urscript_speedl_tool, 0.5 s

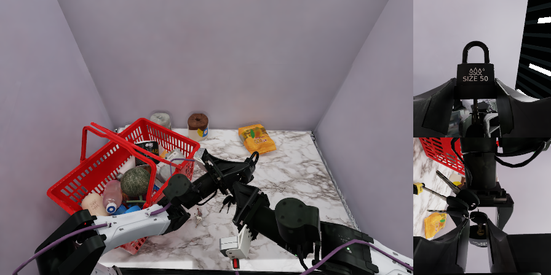R 83 484 273, -70 34 63, -37 -93 9, 25. L 112 476 333, 83 -30 48, -34 -94 1, 57. Camera 826, 1 72 70, 100 -1 0

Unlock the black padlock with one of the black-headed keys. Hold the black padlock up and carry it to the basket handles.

speedl(in_tool([0.012, 0.002, -0.002, 0.00, -0.02, 0.02]), a=5) # right
rq_move(226) # right
speedl(in_tool([0.002, 0.000, 0.000, 0.00, 0.00, 0.00]), a=5) # left
rq_move(157) # left
